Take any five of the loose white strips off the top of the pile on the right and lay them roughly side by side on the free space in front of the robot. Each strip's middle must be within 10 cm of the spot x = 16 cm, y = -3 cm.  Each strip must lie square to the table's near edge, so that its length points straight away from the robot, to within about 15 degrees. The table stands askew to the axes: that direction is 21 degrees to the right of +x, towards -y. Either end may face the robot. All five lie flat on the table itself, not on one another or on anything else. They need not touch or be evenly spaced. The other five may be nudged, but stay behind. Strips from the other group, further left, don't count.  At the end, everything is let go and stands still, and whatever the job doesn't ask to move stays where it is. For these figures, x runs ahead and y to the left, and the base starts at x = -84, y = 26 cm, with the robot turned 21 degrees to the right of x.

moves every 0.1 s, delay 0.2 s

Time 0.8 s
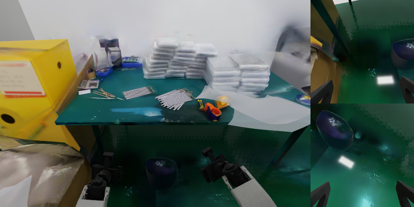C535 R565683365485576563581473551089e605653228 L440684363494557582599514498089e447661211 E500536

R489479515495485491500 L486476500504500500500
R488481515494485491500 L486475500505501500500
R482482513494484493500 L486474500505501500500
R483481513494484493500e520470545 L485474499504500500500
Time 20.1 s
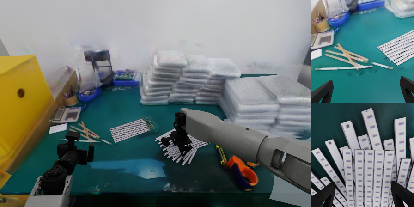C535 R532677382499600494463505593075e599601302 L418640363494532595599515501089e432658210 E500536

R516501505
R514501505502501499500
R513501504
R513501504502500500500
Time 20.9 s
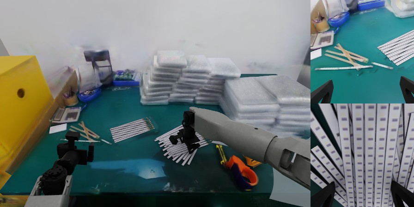C535 R542677385499600497464502593075e604600300 L418640363494532595599515501089e432658210 E500536

R509501502
R509501503501501500500
R507501502
R505501501
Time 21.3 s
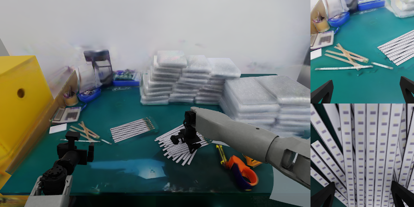C535 R543677386499600498464502593075e605600300 L418640363494532595599515501089e432658210 E500536

R503501500
R502501500
R502501500
R502501500
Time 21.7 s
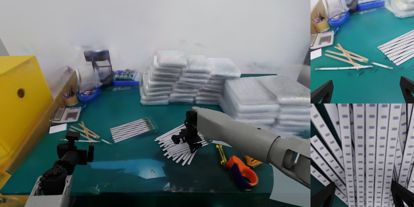C535 R544677386498600498464501593075e605600300 L418640363494532595599515501089e432658210 E500536

R502501500
hold
R501501500500500499491
R501501500500500499491
R500501500500500500485
R500501500500500500490
R499501500500500500495
hold
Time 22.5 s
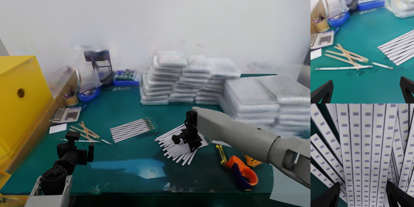C535 R545677386499600498464502593057e605600300 L418640363494532595599515501089e432658210 E500536

hold
hold
R501501500500500500490
R501501500500500500490
R500501500500500500494
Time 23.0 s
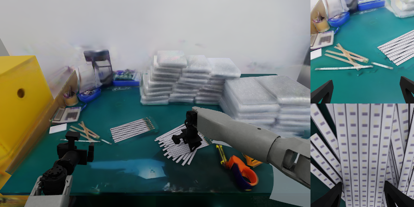C535 R545677386499600498464502593054e605600300 L418640363494532595599515501089e432658210 E500536

R500501500500500500494
R500501500500500500494
R500501500500500500505
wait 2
R500499500
R501498501
R499495500
R497493499
R492492498
R489493496
R484493494
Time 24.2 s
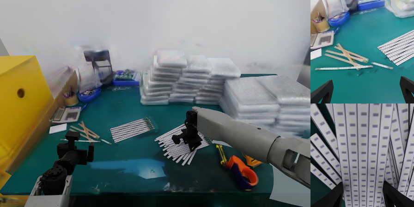C535 R545677386499600498465502594053e605600300 L418640363494532595599515501089e432658210 E500536

R483492494
R484490494
R483488494
R482481494
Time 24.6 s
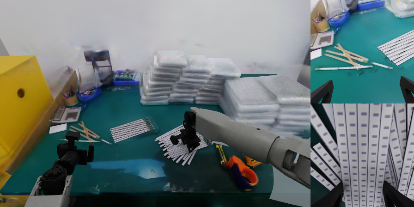C535 R541676384500600498466502594053e605599300 L418640363494532595599515501089e432658210 E500536

R482475495
R487480497
R493488500
R497493500
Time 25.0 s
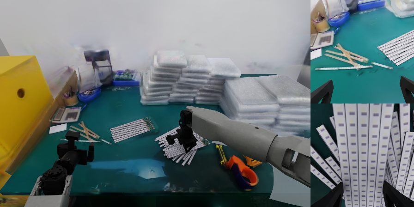C535 R536671382500600498465502594053e604598301 L418640363494532595599515501089e432658210 E500536

R498495499
R498495499
R498495499
R498496499
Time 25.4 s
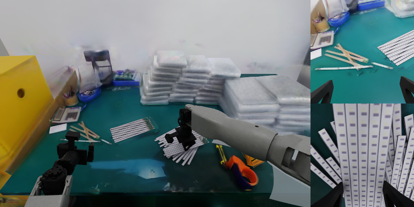C535 R536671382500600498465502594053e604598301 L418640363494532595599515501089e432658210 E500536

R499498500
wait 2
R491498496500491500500
R482497492500483500500
R473494489501479500500
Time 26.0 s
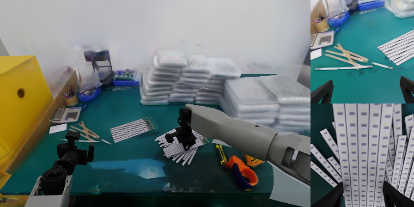C535 R535670382500600497462502592053e604597302 L418640363494532595599515501089e432658210 E500536

R469494488501479500500
R468495487500479500500
R469496487500480500500
R467497487501480500500
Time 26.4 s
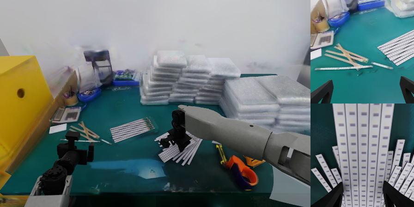C535 R525668377500600498436502577053e601596303 L418640363494532595599515501089e432658210 E500536

R465498486501479501500
R465499485501479501500
R465499485500480500500
R465500486501480500500
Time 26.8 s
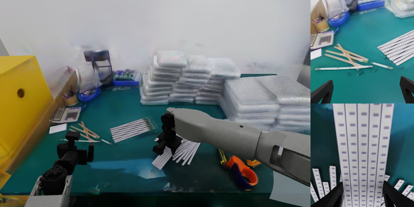C535 R512668371501600498417502556053e595596305 L418640363494532595599515501089e432658210 E500536

R465501487501479500500
R467503487501479501500
R468504487500480501500
R472506488500480500500
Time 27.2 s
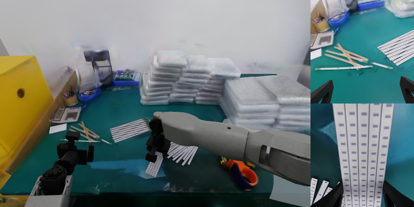C535 R500669366501600499404501530053e588596307 L418640363494532595599515501089e432658210 E500536

R474507490501480500500e481511498
R484504495501488500500e488513496
R489510494499496501500
R494516493499498500500
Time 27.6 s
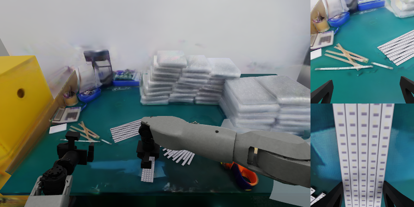C535 R488670362500600501400500504053e582597308 L418640363494532595599515501089e432658210 E500536

R494515496
R494512497500498500500
R495509498
R493507497e493511495
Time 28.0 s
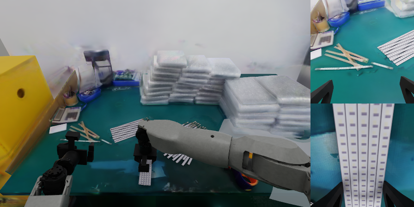C535 R488675361501600500400501503053e579601306 L418640363494532595599515501089e432658210 E500536

R493506497e493512495
R495510495499499500500
R497511495
R498506498
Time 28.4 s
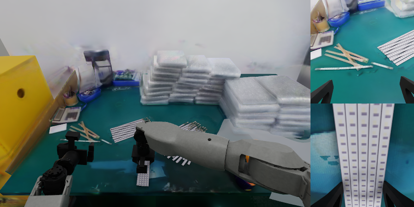C535 R485677360500600500400500502053e577603305 L418640363494532595599515501089e432658210 E500536

R499502499
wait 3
R500503500
R500504500
R500503500500499500514
R500503500500499500512
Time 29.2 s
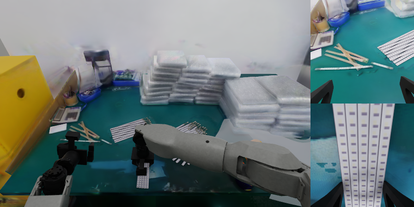C535 R485678359501600500400501501053e576604305 L418640363494532595599515501089e432658210 E500536

R500502500500500500513
R502501500500500499506
R502496500
R502491500
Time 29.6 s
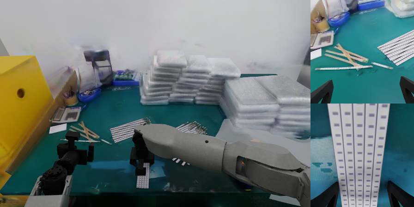C535 R483678359500600500400500500067e576604305 L418640363494532595599515501089e432658210 E500536

R500479500
R499469500
R499454502
R501446504
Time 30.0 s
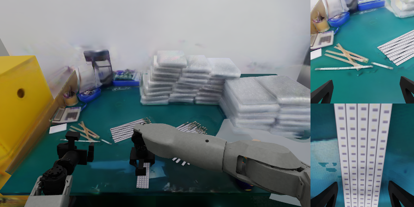C535 R484674358502600499400502499068e576602306 L418640363494532595599515501089e432658210 E500536

R501444503
R500445503
R500467502
R500487501e503485505
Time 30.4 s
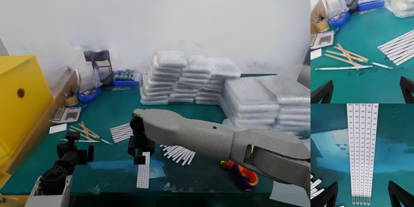C535 R484653359502600499400502500068e579595309 L418640363494532595599515501089e432658210 E500536

Re502491503
R501502499
R499498500
R499498500
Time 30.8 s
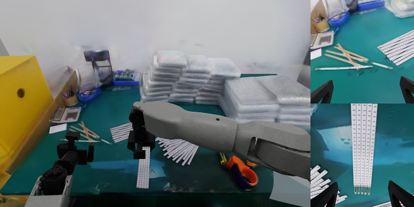C535 R484650359502600500400502499068e580591310 L418640363494532595599515501089e432658210 E500536

hold
hold
hold
hold
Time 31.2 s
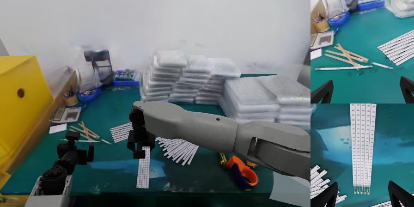C535 R484650359502600500400502500068e580591310 L418640363494532595599515501089e432658210 E500536

hold
hold
hold
hold
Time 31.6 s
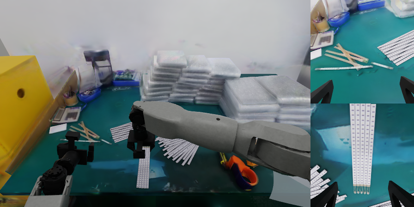C535 R484649359501600500400501500068e580591310 L418640363494532595599515501089e432658210 E500536

hold
hold
hold
hold
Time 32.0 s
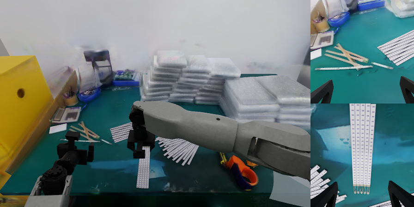C535 R484649359501600500400501500068e580591310 L418640363494532595599515501089e432658210 E500536

hold
hold
hold
hold
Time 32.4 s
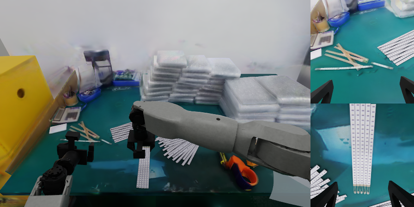C535 R484649359501600500400501500068e580591310 L418640363494532595599515501089e432658210 E500536

done
